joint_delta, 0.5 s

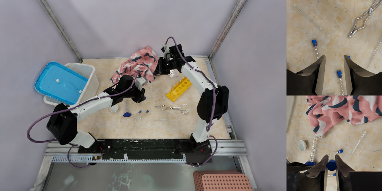R joints 18 106 95 -36 -29 19, 423 -82 198, 41 64 -65, 30 -77 -57, 11. L joints -40 88 58 -8 18 3, 290 2 130, 37 -71 -60, -81 -56 16, 31. Camera -107 -23 859, 48 3 -87, 0 -100 -3

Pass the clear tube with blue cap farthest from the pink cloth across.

R436590573496572362489 L337536580259289364501
